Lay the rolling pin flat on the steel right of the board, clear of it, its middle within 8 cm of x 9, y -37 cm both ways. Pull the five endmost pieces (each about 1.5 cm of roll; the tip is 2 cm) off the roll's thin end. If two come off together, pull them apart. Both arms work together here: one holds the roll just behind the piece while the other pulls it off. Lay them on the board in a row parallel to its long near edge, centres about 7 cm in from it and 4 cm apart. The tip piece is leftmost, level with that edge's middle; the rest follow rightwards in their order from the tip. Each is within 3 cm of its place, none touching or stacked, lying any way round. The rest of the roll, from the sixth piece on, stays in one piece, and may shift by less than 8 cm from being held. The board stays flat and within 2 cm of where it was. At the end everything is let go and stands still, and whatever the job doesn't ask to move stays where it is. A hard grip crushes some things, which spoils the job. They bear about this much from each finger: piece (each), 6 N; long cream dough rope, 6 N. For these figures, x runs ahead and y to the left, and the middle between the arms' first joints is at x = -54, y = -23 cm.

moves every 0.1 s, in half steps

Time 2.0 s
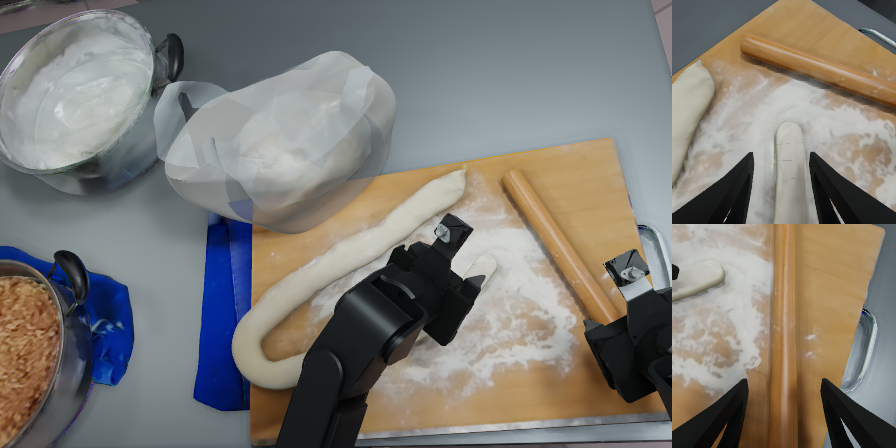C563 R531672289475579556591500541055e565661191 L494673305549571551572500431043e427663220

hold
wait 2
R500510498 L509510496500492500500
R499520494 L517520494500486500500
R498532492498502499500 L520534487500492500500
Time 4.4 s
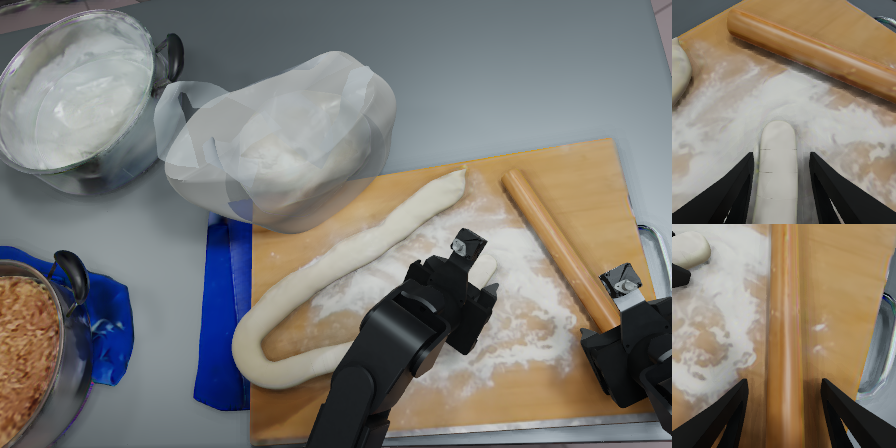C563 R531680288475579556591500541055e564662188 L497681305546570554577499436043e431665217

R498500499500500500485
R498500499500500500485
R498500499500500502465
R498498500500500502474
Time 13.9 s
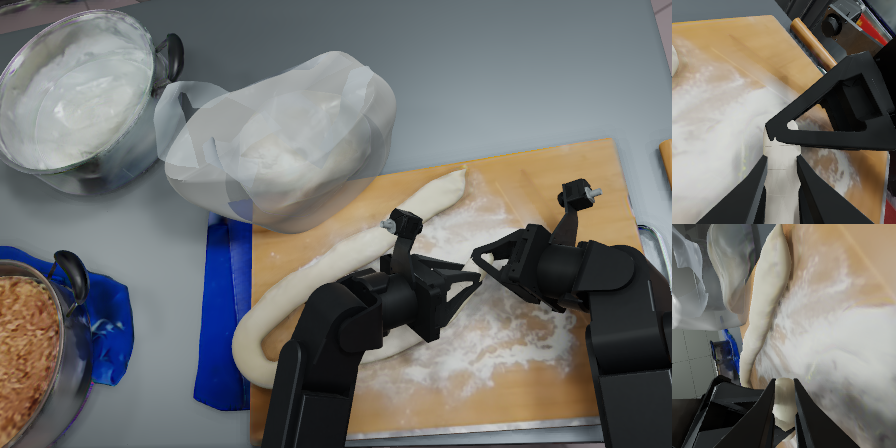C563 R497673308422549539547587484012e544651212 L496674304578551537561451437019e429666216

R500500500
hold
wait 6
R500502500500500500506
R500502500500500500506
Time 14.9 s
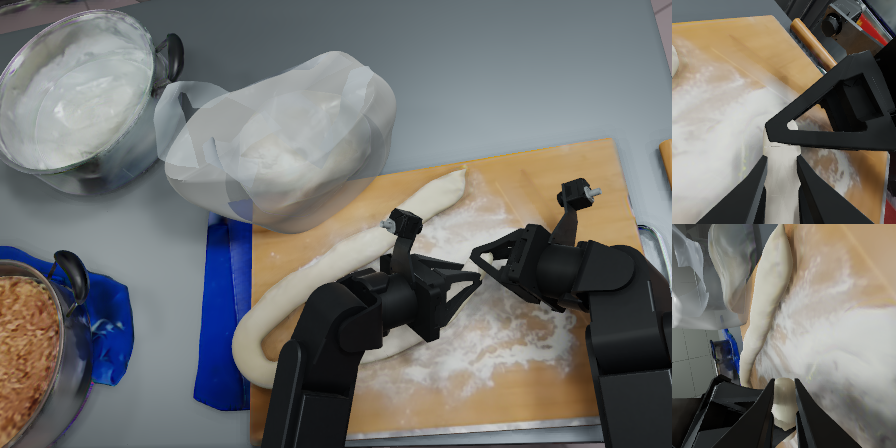C563 R496673308422549539547587484015e544651212 L496674304578551537561451437019e429666216

hold
hold
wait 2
R502500500500500500493
R502500500500500500493
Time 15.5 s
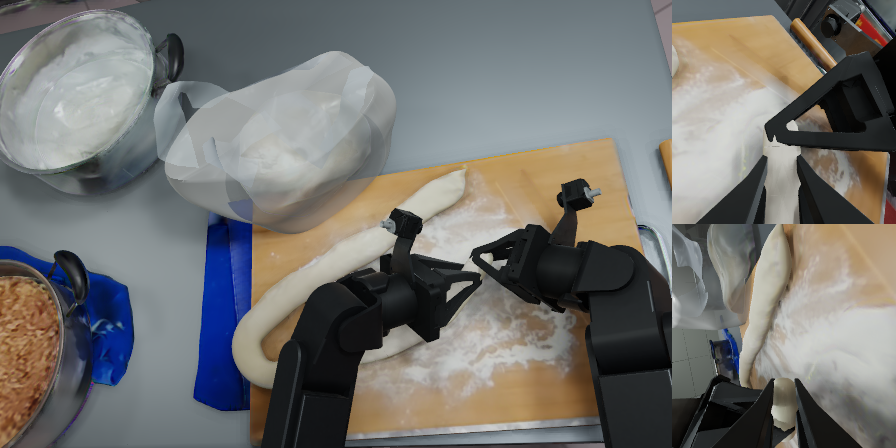C563 R496674308422549539547587484013e544651212 L496674304578551537561451437019e429666216

hold
hold
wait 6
R500500500506496492500
R500500500511492487500
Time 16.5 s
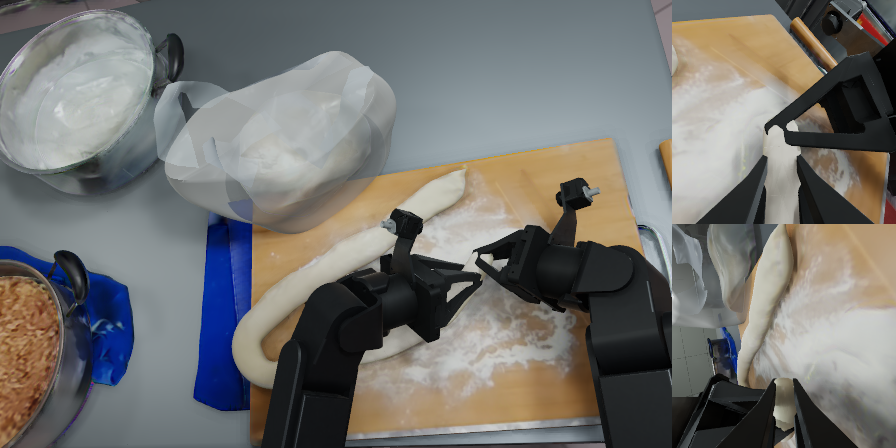C563 R496674308423550538550586487011e545651212 L496674303578551536561451437019e429666216

R498498500522484478500
R499496502528480473500
R500498502533476467500e540480511
R500496502538474462500e544478512
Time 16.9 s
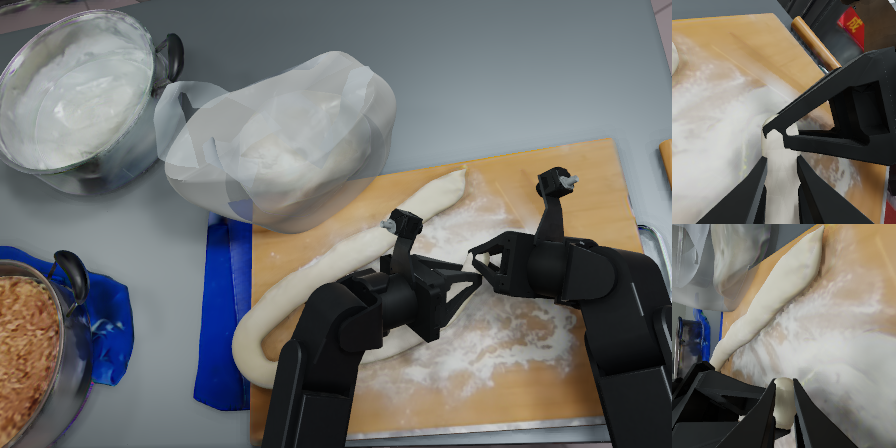C563 R496673309427557538566574515011e549648214 L496674303578551536561451438019e429666216

R504498499540472460500
R500496500540472462500
R500498500535474465500
R491494498533476467500
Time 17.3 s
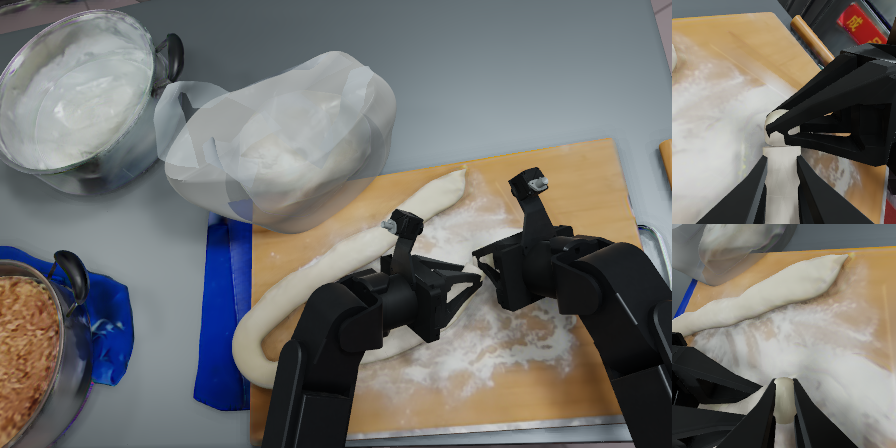C563 R497674309437565542577546545011e556645216 L496675303578551536561451438019e429666216

R499486504521486483500
R506480509507494496500
R521476511496504507500
R533478511489510513500
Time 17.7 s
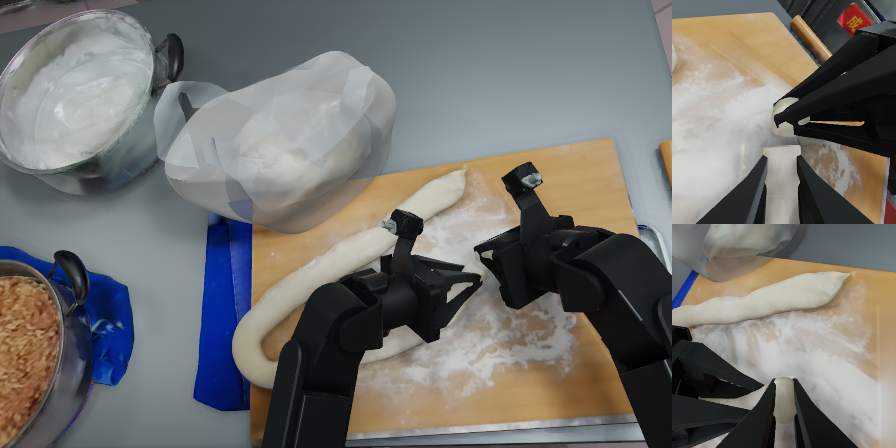C563 R499670310437565542576542549011e558642217 L496674303578551536561451438019e429666216

R526490506492508508500e515492501
R513498503e511492502
R500498502
R492498502
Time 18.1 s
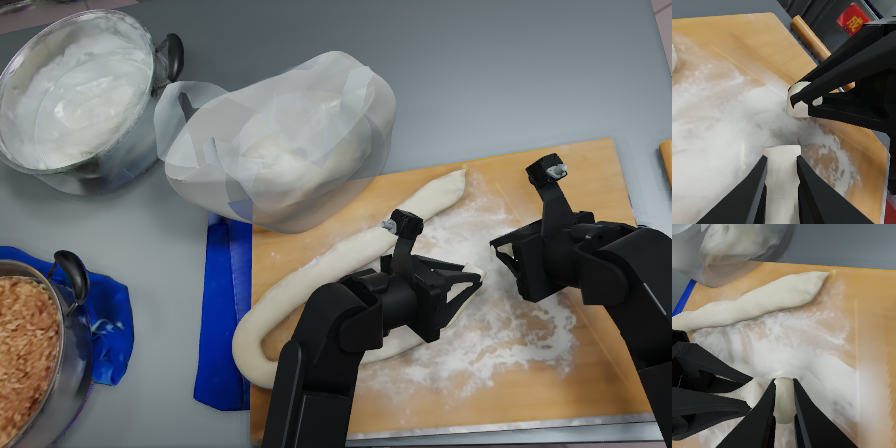C563 R503670311437565542577545546011e560642217 L496674303578551536561451438019e429666216

R492498502
R494498501
R494498499
R494498499
R494496499
R494498499
R496496499
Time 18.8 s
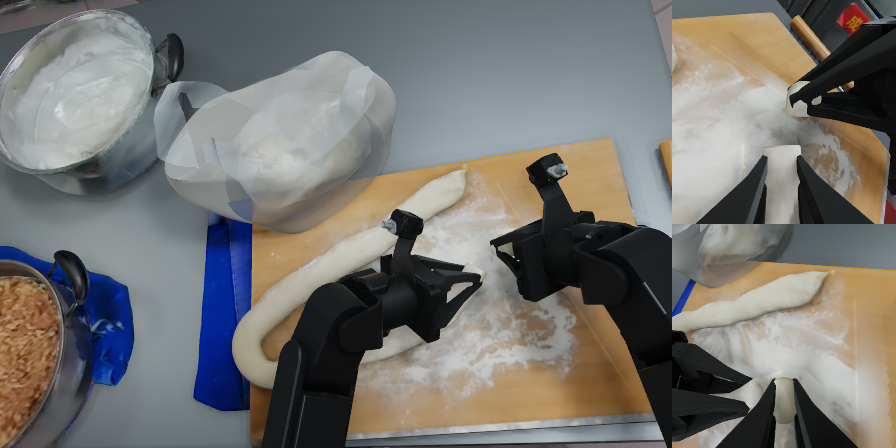C563 R503670311437565542577545546011e560642217 L496674303578551536561451438019e429666216

R496498499
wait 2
R495500479507504494500
R494504458511508487500
R483510420522510478500
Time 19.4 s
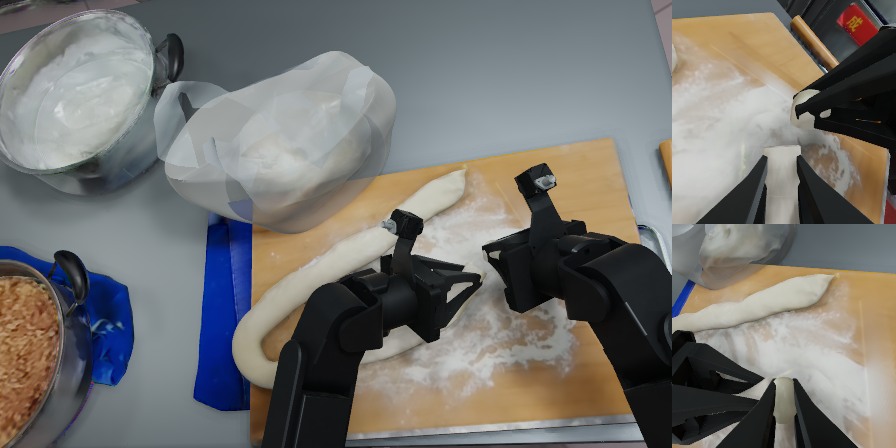C563 R501669307444566549582537543011e560646212 L496674303578551536561451438019e429666216

R493520401524516472500
R480510390527514475500
R469498396529512475500
R449500407527510477500
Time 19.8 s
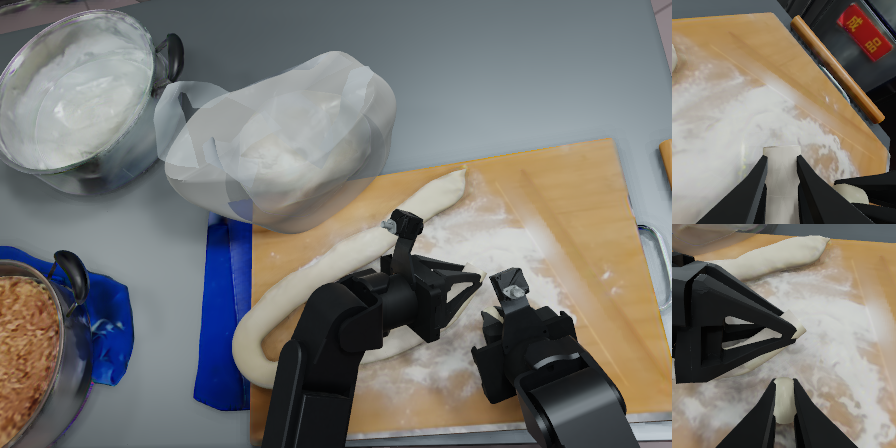C563 R498673289467566568593511535011e558660197 L496674303578551536561451438019e429666216

R437512418522510480500
R429522445510504489500
R416518468506498499500
R445512493
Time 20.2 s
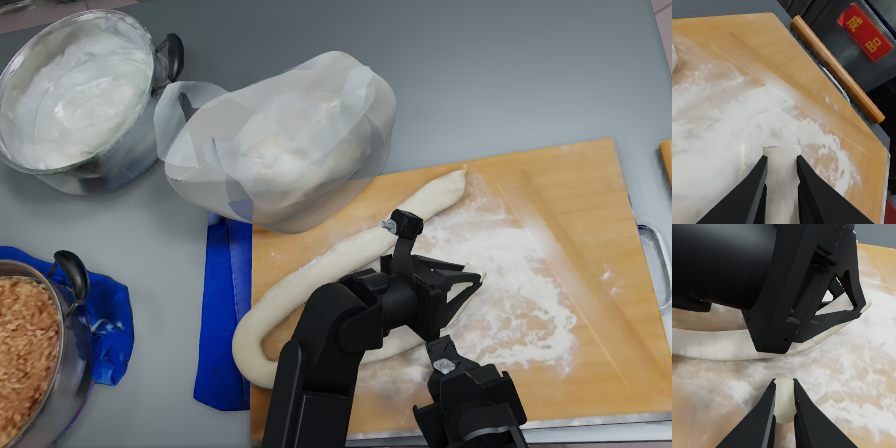C563 R485674280473560575595501532011e550665191 L496674303578551536561451438019e429666216

R466522494499502496500
R486528495497504495500
R488524493
R494518493498500499523
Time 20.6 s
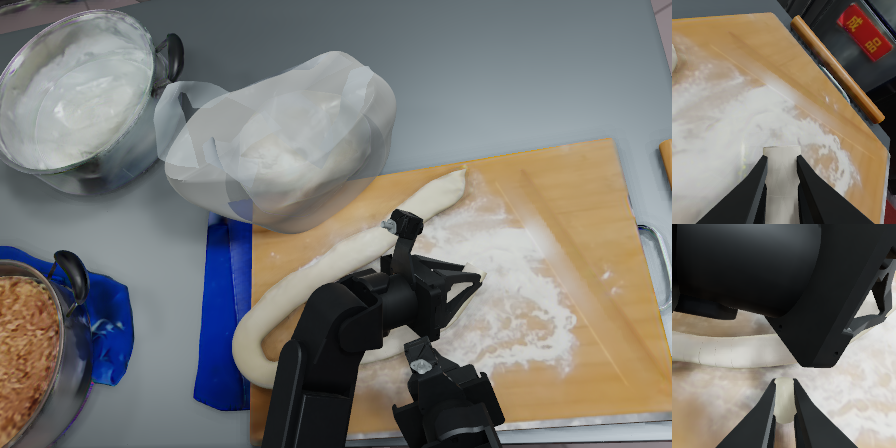C563 R481675281475561575595500531016e546665192 L496674303578551536561451438019e429666216

R501516494500500498523
R504516493498502499513
R504516493
R505516495
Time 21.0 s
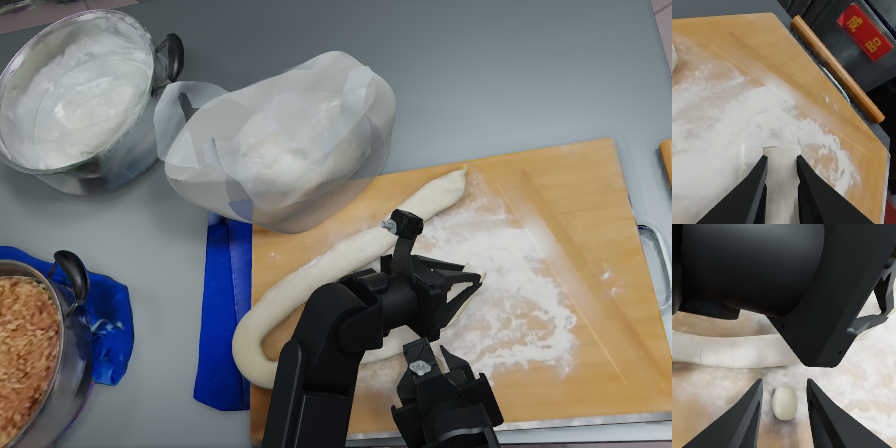C563 R481676280475560576595500531033e546666192 L496674303578551536561451438019e429666216

R503514495
R503512495
R502506500
hold
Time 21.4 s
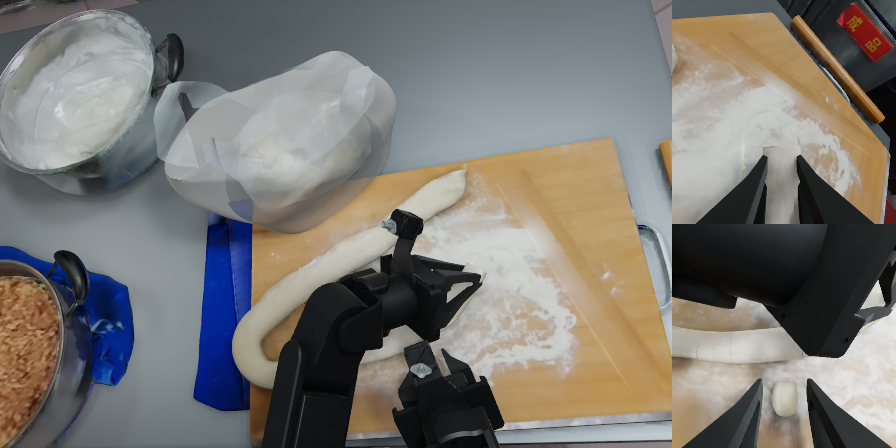C563 R481677280476561575595500531033e546666191 L496674303578551536561451438019e429666216

R502490500
R500476500
R509456502501500504500e517486521
R514438505502500508500e526484523
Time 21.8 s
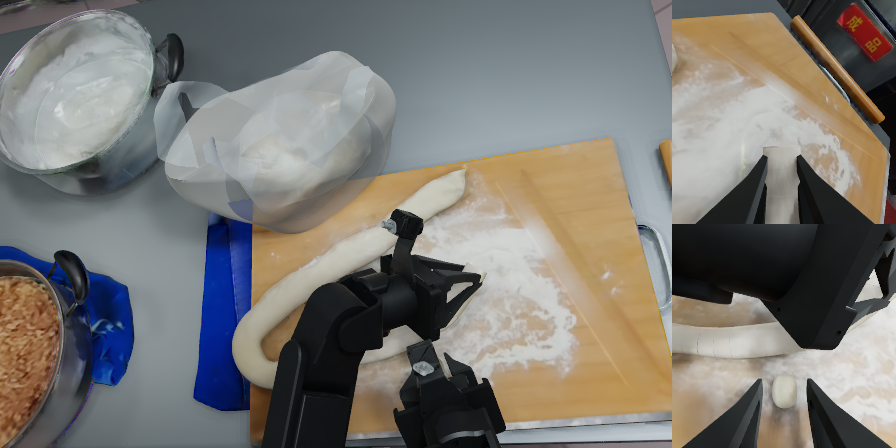C563 R481675279476564573595502530033e547666191 L496674303578551536561451438019e429666216

R553440514493502522517
R594462515480508538517
R612474531473516543509
R587474539469516551500
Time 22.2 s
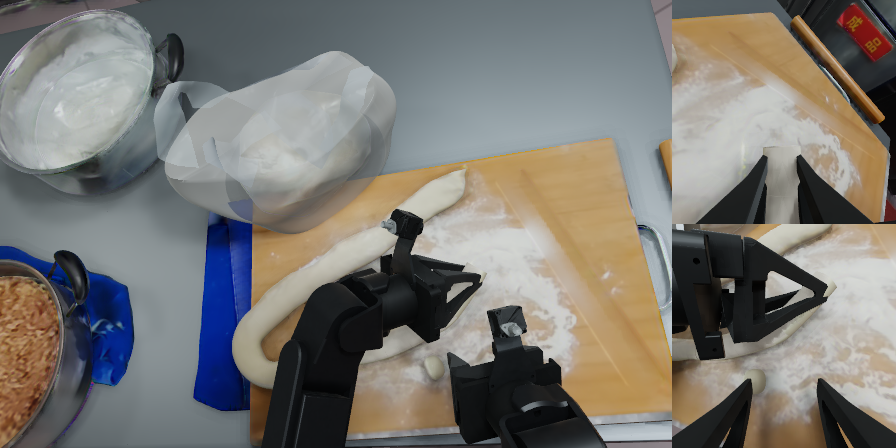C563 R495671281459568561591535522049e554664191 L496674303578551536561451438019e429666216

R555466549468516555500
R546470555465516553500
R535476553463514554500 L500502500503500505500
R535478553464516556500 L500504500507498511500
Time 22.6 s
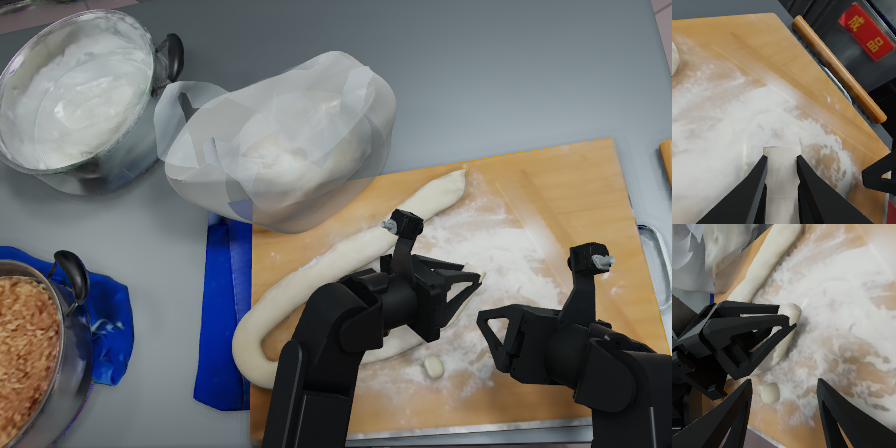C563 R502666289438561548570571500049e552662196 L496675304577552537562453437019e429666216

R529482546470514546500 L502506500510498518500
R523486538474510537500e512476532 L504504499513498522500
R514488525482506527500e522478526 L506506499513500522500
R524494521490506511500 L507508496511500522500
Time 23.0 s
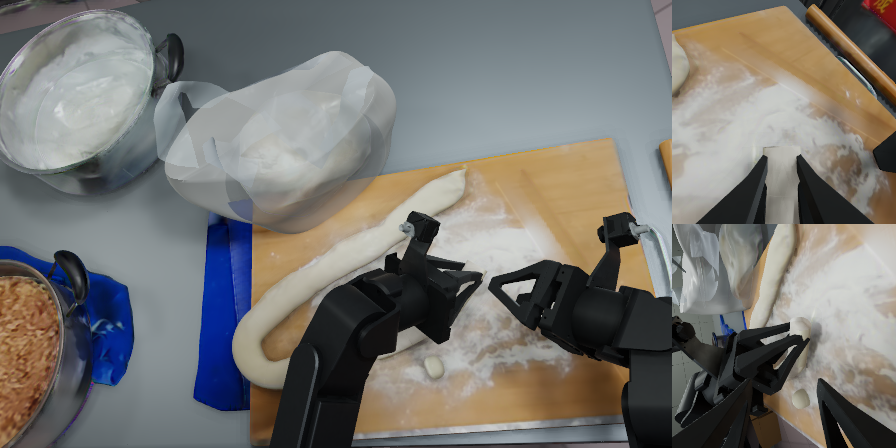C563 R504664295426552543550585483049e552659201 L496677305567560543570469436019e429665216

R521498511495504505500 L505512497505500519500
R514498507 L507512494501502512500
R510492506e526488506 L503510497500502508500
R510490506e530486507 L501510498497500507500
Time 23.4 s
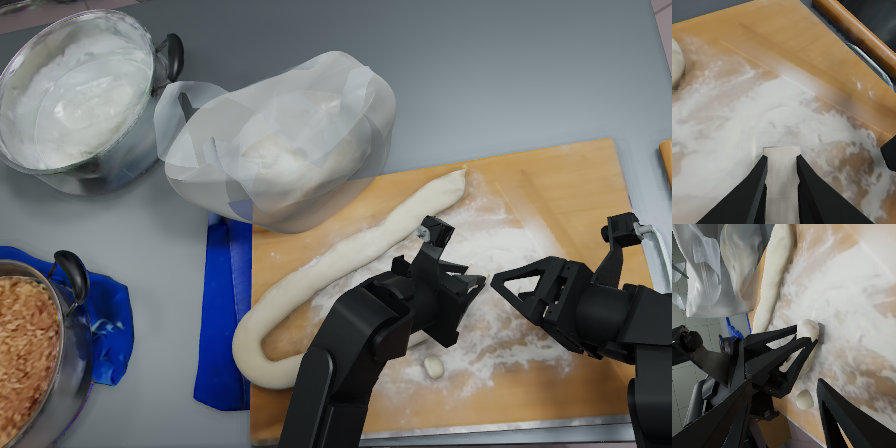C563 R504664295425550542547586480049e553658201 L497679304563564544572474435019e429665216

R517496504501500494500 L500510500497500505516
R507492504 L500508498499500502516
R500494502 L500506500499500502509
R500494502 L500506500
